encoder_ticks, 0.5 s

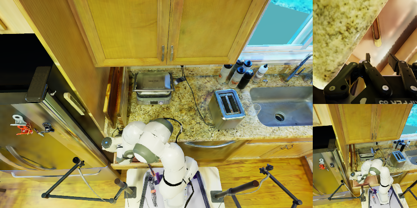R joints 43 17 12 -143 -40 154 -33, 365 -258 -4, -13 -16 -98, -57 82 -6, 39. Camera 126 175 1414, -1 -51 -86, -100 3 0
2536,2241,2189,421,1594,3803,1670,39

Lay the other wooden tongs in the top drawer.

2524,1935,2250,404,1907,3631,1621,49
